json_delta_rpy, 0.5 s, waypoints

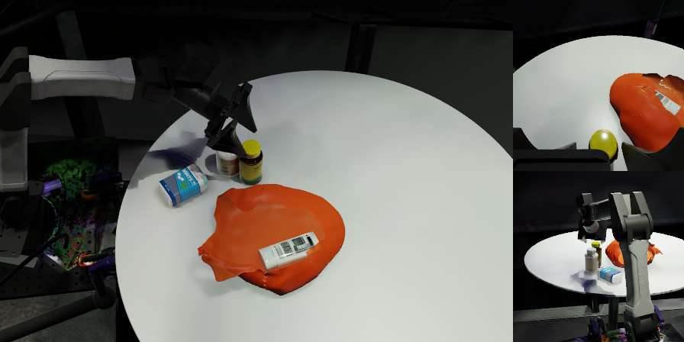R 502 113 115, 85 -18 -49, -22 -98 -2, 65. Camera 583 -723 1172, -4 58 -81, 100 8 1

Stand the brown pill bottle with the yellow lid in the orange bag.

{"arm": {"position": {"x": 10.4, "y": -6.1, "z": -13.4}, "rotation": {"roll": -1.8, "pitch": -2.9, "yaw": 0.0}}}
